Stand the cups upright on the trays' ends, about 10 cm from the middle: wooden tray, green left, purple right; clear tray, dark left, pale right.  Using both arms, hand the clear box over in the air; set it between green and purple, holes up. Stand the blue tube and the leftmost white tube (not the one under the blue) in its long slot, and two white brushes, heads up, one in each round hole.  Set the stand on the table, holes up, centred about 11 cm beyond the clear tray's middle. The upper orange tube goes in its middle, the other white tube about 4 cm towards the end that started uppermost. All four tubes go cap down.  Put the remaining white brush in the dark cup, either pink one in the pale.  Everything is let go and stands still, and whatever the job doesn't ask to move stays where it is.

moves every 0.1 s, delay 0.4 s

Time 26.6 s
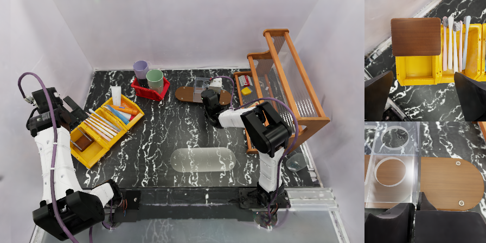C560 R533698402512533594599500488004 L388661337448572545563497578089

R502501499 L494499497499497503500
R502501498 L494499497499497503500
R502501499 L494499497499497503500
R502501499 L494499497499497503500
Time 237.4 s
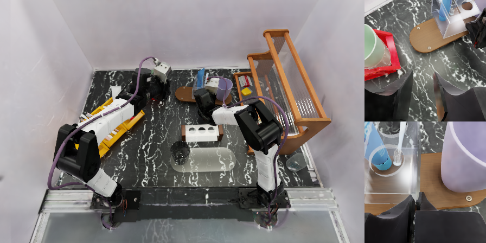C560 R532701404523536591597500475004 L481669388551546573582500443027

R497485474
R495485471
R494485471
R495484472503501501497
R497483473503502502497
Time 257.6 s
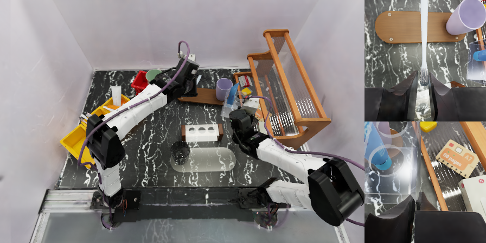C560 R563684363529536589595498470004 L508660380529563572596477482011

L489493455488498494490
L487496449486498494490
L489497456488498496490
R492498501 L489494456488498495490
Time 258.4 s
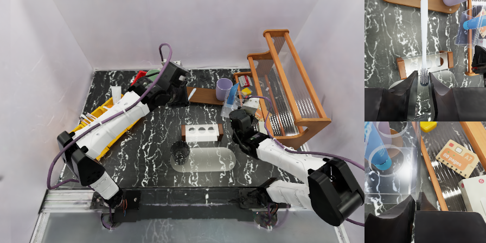C560 R563684363529536589595498470004 L501652357533572562593463493011

R480491501 L487500455486498495490
R477492501501502500497 L485501449484498495490
R481493500 L488501457486498496490
R482493499501502500497 L488500456486498496490
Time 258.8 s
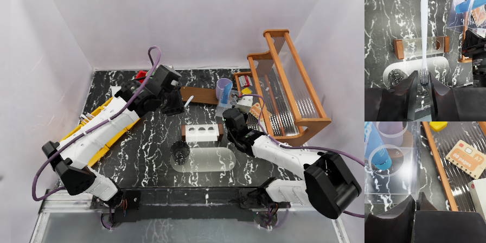C560 R556683365525536590596498473004 L497648346535575556590457500011

R482492500 L488503455485498496490
R477491501501502499497 L486504449484498496490
R481492500 L488504457486498497490
R481492499501501499497 L487502456486498497490
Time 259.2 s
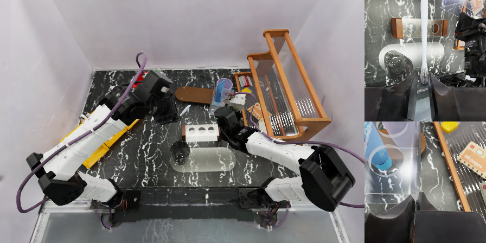C560 R549682366523537590597499475004 L493645335539577550587451507011

R481492499 L486503456485497497490
R477491500501502499497 L485504451484497497490
R470490503501501499497 L483503448483497496490
R468491504501501499497 L483501447483497495490
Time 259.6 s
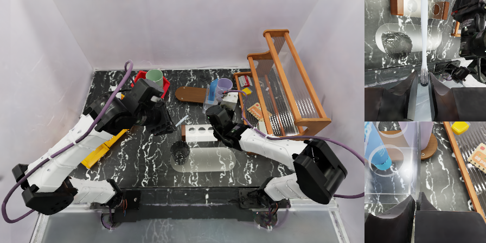C560 R540680367522536591597499477004 L489642322543579543583447516011

R476492503 L486504459485497497490
R476494508501501498497 L490514467487498499490
R476495512501500498497 L493523474488498501490
R481498524 L497529481490499502490
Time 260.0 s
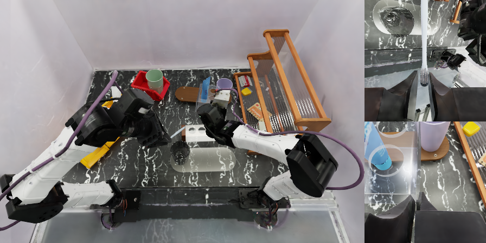C560 R531679369519536591598500479004 L485640310547580537579443523011

R486501532501499498497 L499525488493500502490
R500505536 L502516495496500501490
R510506539502498499497 L505509498
R518505540502498500497 L507505499
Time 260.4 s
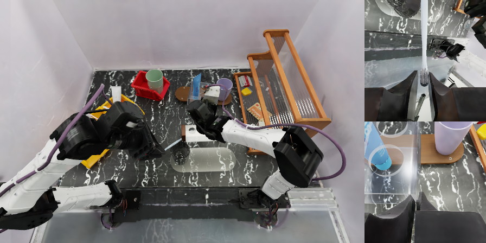C560 R523679374518536591598501481004 L481644302548582531577444530011

R518504540503497501497 L506504498
R516506538503495501497 L505505498
R514508538503495501497 L505505498
R511513533503494501497 L505505498
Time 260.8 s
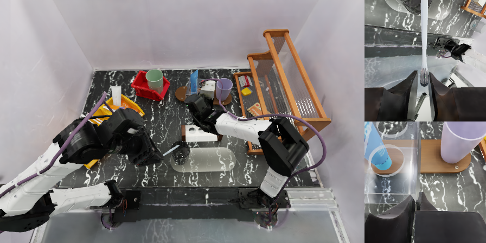C560 R526683384519537591598497480004 L480646301547583530577445533011

R507515528502495501497 L505505498
R500509519503495501497 L504505498
R495509511503495502497 L504505498
R492508506504496502497 L504505498
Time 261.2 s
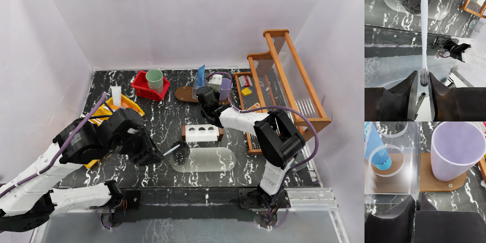C560 R534689396519537591598497481004 L481646301547583530576445533011

R493510504503497502497 L504504498
R496510501502498501497 L504505498
R498513498 L504504498
R499512497 L503504499
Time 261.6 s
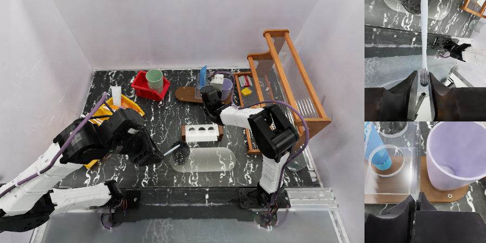C560 R534693400516536592599498483004 L481646301547583530576445533011

R498512498 L503504499
R498510498 L503504499
R498511498 L503504499
R498511497 L503504499
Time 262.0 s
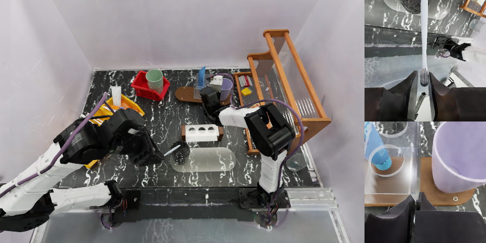C560 R534695401516535592599498483004 L481646301547583530577445533011

R499512497 L503503499
R499510497 L502502499
R499507497
R499504497
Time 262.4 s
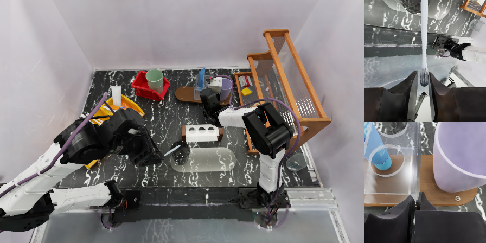C560 R534698401516535592599499483004 L481647301547583529577445533011

R498502497
R499502497
R499503496
R499503496
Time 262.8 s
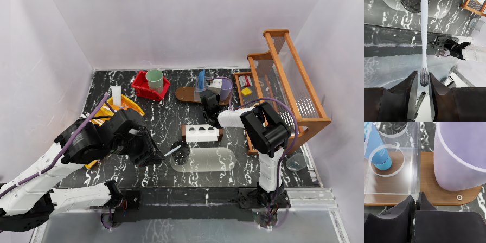C560 R534700401516535592599499483004 L481647301548583529577445533011

R499503496
R499503496
R499503496
R499502497
R498500499
R498498500
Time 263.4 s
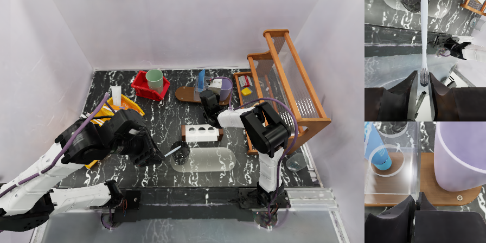C560 R534700401516535592599499484004 L482647300548583529577445532011

R498497500
R498498500
R498498500
R498498500
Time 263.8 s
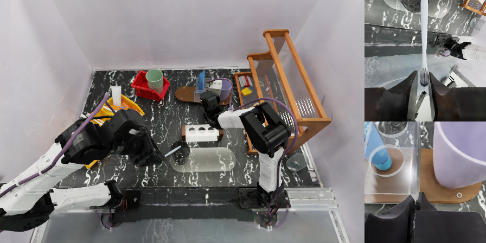C560 R534701400515536592599498484004 L482647300548583529577445532011

R498498500
R498498500
R498498500
R498498500
R499498500
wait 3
R499500500 L502512503498500501490
R499502500 L505523506497500502490
R499503500 L508533510495501503490
R500503500 L510533513495501503490
R500503500 L512531517494501503490
R501504500 L513530518493501503490
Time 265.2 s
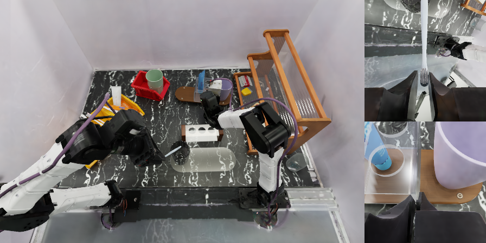C560 R534701400515535592599499484004 L482650300547584527578446533011

R500505499499500500526 L511527518493501503490
R500505499499500500526 L510525517493502503490
R500505499499500500522 L508520514494502502490
R502510496496500498500 L507518512494502502490
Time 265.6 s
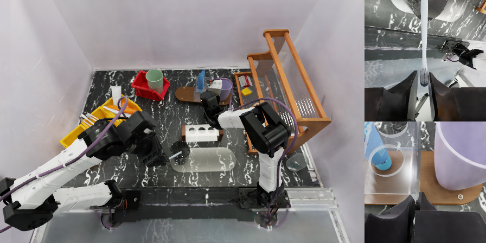C560 R534700401515535593599499484004 L485662304541589520580454538011

R503513495495500497500 L505517509494502502490
R503514494494500497500 L503514508495502502490
R502508482494500497500 L501509505496501501490
R500502470494500497500 L499504503
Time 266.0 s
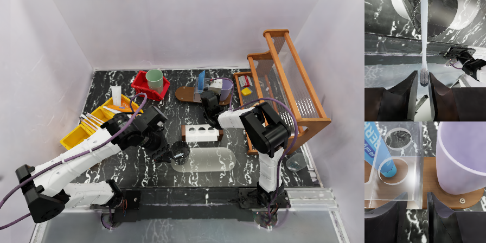C560 R533698402514531594599503485029 L488671309536592512583462542011

R500495459494500497500 L498501501
R498486453495500497500 L498500501
R504478455497498497500 L497500501500501500520
R513479458497495496500 L497500501500501500520
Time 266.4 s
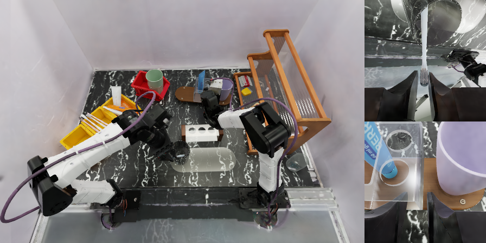C560 R533698401514531594599503485029 L489674311535593508583465543011

R519485462497494495500 L497500501500501500518
R521483459499489494500 L492486497
R521481457501483494500 L488472493
R522479454503479494500 L480461495498498501500
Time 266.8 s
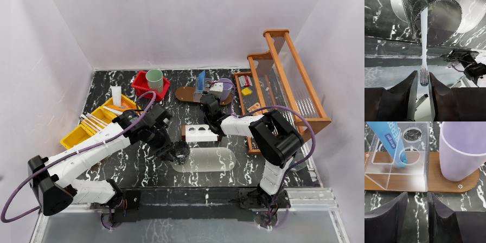C560 R531687390509527596599507489029 L490674311536593509583464542028

R521475456505477495500 L474455499499496501500
R517480462505479496540 L466471510497492503500
R512490466503479495540 L461489517495490506500
R507500469500480493540 L461502522494489507500
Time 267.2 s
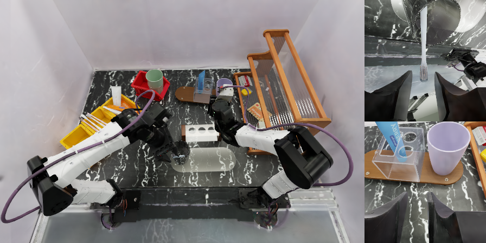C560 R538675376495520598600508503029 L488667312537593510583463543030

R507506470498481493524 L464506526494489507500
R507509470497482492520 L467505528496489506500
R507513469496482492509 L468503530496489506500
R503521476494485492500 L476500520497493505500
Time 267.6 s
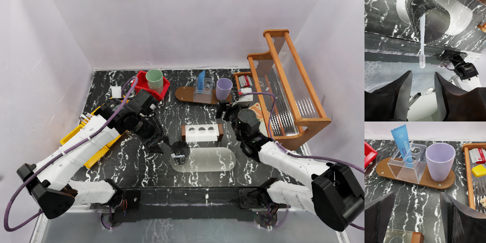C560 R544663367480506598598509520076 L478664319532594512577467554030

R501525477493485492500 L476501521498493505500
R500527477492485493500 L474503522498492505500
R504526475492485493500 L469505528497489506500
R502524479492487494500 L474503523498490505500
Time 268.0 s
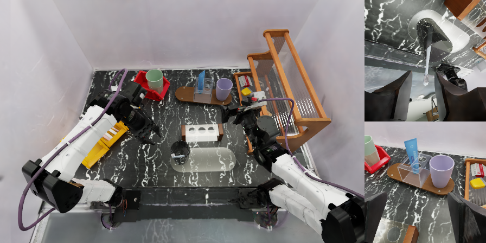C560 R548655360470497595595506530090 L470666329527595512571471564030

R500525480492487494500 L475505524498491506513
R498530480491486495500 L474505525498491506513
R501531479491486495500 L469506532498488506509
R500532483490488495500 L473505526499490506500
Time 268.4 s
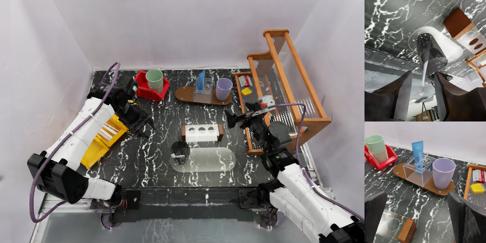C560 R551652355461492592592503539090 L464669337523596512565475572030

R498528482491488496500 L474506525499491506500
R496529483491488497500 L474506528500490506500
R500532482490488497500 L470508535500488506500
R499533486489490498500 L473507528500490506500
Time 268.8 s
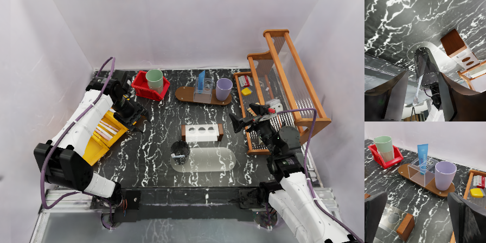C560 R554651350454490588589499546090 L456672345518598511557480580042

R497531488489490499500 L474508527500489506500
R495530489488490500500 L474508528500489506500
R497529490489491500500 L469510535499486506500
R499526492489494501500 L474509529499487505500
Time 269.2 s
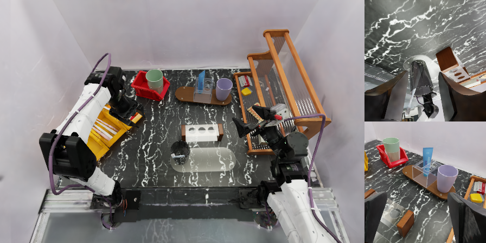C560 R555650345448487584585495552090 L450676353514598511550484585042

R496525494489495501500 L474510528499487505500
R495524496489496502500 L474509527499487506500
R497524498489497502500 L471509531499486506500
R498524499488498502500 L469512532499485507500
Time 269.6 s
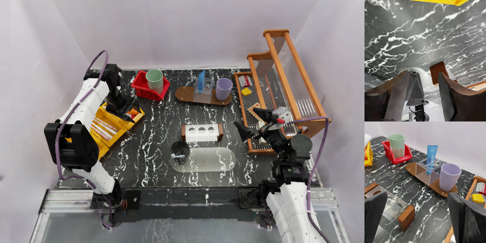C560 R556652343443488581582493557090 L443680361509599511543487589042

R498524499488498502500 L471512528498486506500
R498523500489498502500 L475508523499487506500
R499523500489498502500 L480503517499490505500
R499523500489499502500 L482502513499491504500
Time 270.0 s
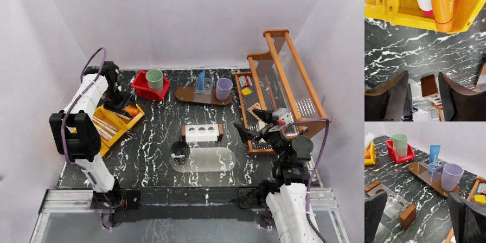C560 R555652342441488580581492559090 L437684370505599510534489593042

R499523500489499502500 L484501511499492504500
R500523501488499502500 L484502510499492504500
R499523500488499502500 L485502508498492504500
R499523501488499502500 L486501507498493504500
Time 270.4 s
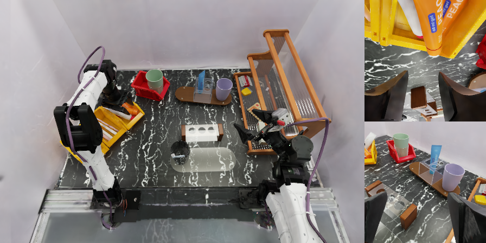C560 R555652342440488579580492559090 L432688376501600510527490596042

R500523501488499502500 L486500507499493504500
R500523501488499502500 L486500505498493504500
R500523501488499502500 L485501505498493504500
R500523501488500502500 L487500504498494503500
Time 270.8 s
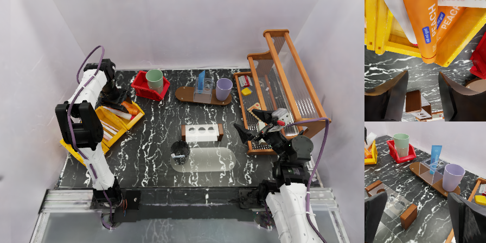C560 R555652342440488579580492559090 L430689379500600509524491597042

R500523501488500502500 L489499500498495503500
R500523501489500502500 L491498498498496503500
R500522501489499502500 L492497498498496503500
R500521501489499502500 L492497498498496503500
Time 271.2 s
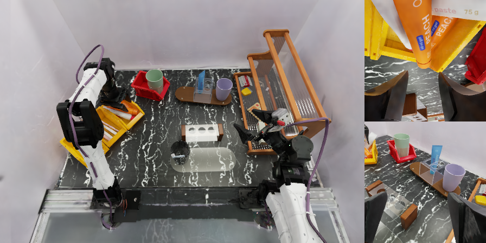C560 R554652342440488579580492560090 L428690381498600510521491597042

R500521501489500502500 L492497498498496502500
R500521501490500502500 L492497498498497502500
R500520501490500502500 L492496498498497502500
R499520500490499502500 L492497498498497502500
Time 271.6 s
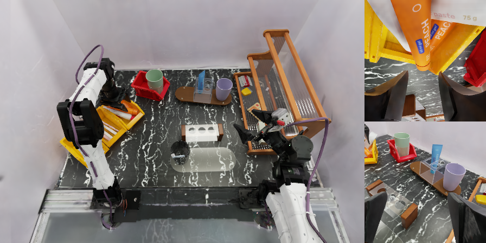C560 R555652342440488579580493560090 L428691381498600509520491598042

R499520500490499502500 L493497497498497502500
R499520500490499502500 L493497497498497502500
R500520501490500502500 L493497497498497502500
R500520501490500502500 L493498497498497502500
R500519501491500501500 L493498497498497502500
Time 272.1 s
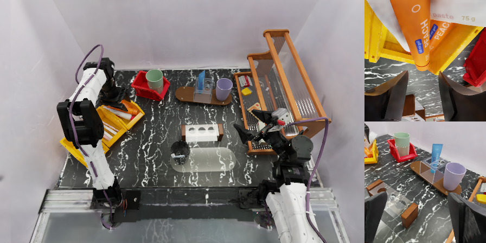C560 R554652342440489579580494560090 L428691382498600510520491598042

R500518501491500501500 L493498497498497502500
R500517501492500501500 L493498497498497502500
R500517501492500501500 L493498497498497502500
R500516501492500501500 L493497497498497502500
R500516501492500501500 L494498497498497502500
R500516501492500501500 L497499497498498501500
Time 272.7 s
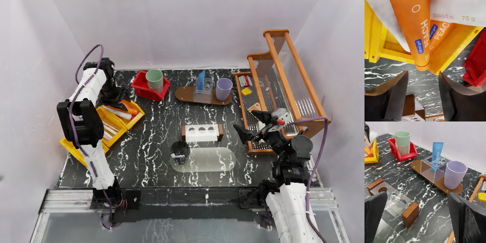C560 R554653342440490579580495560090 L428691382498600510520491598042

R500516501492500501500 L499500496
R500516501492500501500 L499500497
R500514500493500501500 L499500497
R500510500495500501500 L499500498
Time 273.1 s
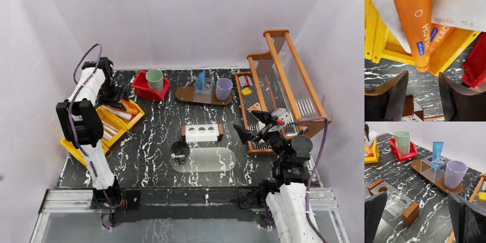C560 R554653342440490579580495560090 L426690382497600509518491598042

R500506500 L499500498
R500502500 L499500498
L499500498
L499500498
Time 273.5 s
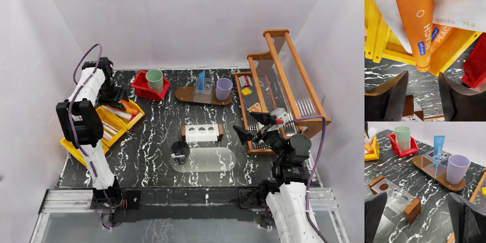C560 R555657342440494580580499560090 L426690382497600509518492598042

L500500498
hold
hold
hold
